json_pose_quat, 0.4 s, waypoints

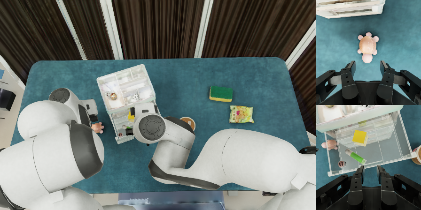R 345 145 210, 33 17 -93, 16 -98 -12, 26. L 416 412 91, 10 3 -99, -95 -30 -11, 50. Camera -15 56 1129, 46 3 -89, 2 -100 -2
{"right": {"position": [0.345, 0.145, 0.210], "rotation": [0.074, -0.979, -0.071, -0.175], "gripper": 0.026}, "left": {"position": [0.416, 0.412, 0.091], "rotation": [0.043, -0.806, 0.589, -0.032], "gripper": 0.050}}

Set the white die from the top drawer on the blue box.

{"right": {"position": [0.369, 0.192, 0.230], "rotation": [0.080, -0.988, 0.128, -0.030]}}
